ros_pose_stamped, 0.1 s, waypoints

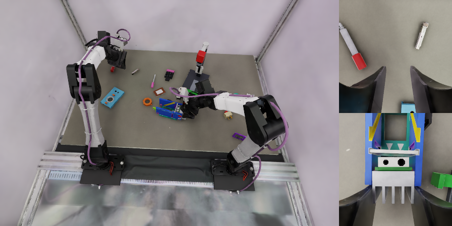R 276 -76 51, 15 68 -72, 98 -22 -1, 49. L 556 304 84, 55 -27 -79, -41 -91 2, 40. Camera -192 -1 869, 49 1 -87, 4 -100 2
right_pose: {position: {x: 0.2763, y: -0.0760, z: 0.0507}, orientation: {x: -0.725, y: -0.577, z: -0.292, w: 0.238}}
right_gripper: {position: 0.0493}
left_pose: {position: {x: 0.5562, y: 0.3044, z: 0.0845}, orientation: {x: 0.925, y: -0.196, z: 0.316, w: 0.079}}
left_gripper: {position: 0.0400}

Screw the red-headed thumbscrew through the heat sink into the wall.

right_pose: {position: {x: 0.2763, y: -0.0760, z: 0.0510}, orientation: {x: -0.729, y: -0.572, z: -0.290, w: 0.241}}
right_gripper: {position: 0.0346}
left_pose: {position: {x: 0.5835, y: 0.3432, z: 0.0851}, orientation: {x: 0.931, y: -0.103, z: 0.348, w: 0.037}}
